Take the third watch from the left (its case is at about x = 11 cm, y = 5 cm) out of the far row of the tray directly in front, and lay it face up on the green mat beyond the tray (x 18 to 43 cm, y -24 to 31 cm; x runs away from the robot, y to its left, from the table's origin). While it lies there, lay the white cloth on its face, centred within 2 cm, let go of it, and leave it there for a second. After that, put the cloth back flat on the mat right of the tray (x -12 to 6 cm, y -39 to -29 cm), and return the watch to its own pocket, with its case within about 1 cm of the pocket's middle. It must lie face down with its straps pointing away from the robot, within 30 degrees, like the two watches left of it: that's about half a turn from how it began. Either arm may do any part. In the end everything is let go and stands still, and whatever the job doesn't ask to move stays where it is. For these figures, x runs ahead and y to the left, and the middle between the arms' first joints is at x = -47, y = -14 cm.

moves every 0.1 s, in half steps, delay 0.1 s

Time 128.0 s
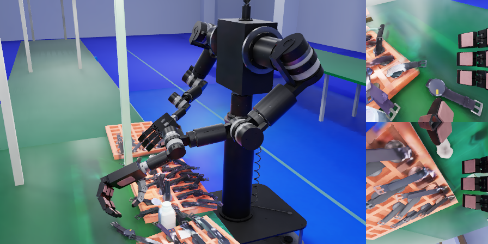C519 R458715746503587450402492480071e526655860 L443708571485596525566491575061e559640615

R494506501500504500500
R494506499
R496506499498502500500
R496504501
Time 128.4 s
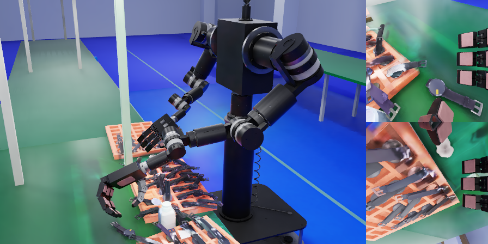C519 R457717746502586449402491482070e528656858 L443708571485596525566491575061e559640615

R496506501500502502500
R496504499
R498504498
R498504500498502500500
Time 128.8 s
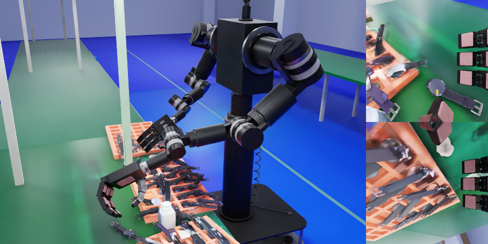C519 R456718746501586450402491483070e529656856 L443708571485596525566491575061e559640615

R498504500
R498504500
R496502501
R496502499500502502500
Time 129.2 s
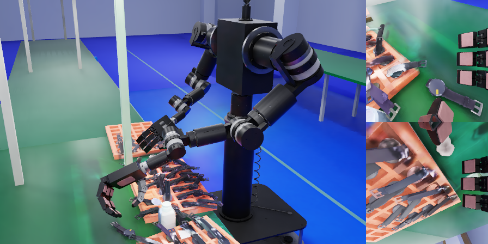C519 R455718746500586449402490484070e531657856 L443708571485596525566491575061e559640615

R496504499
R498504500
R498504500500502500500
R498504500
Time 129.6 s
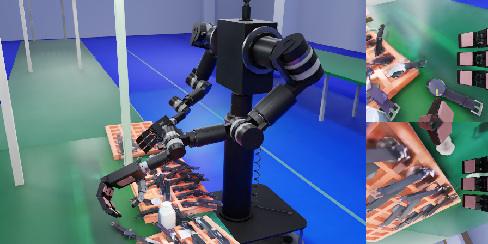C519 R455719746499586449402489485070e532657854 L443708571485596525566491575061e559640615

hold
hold
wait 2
R500502500
R500504500
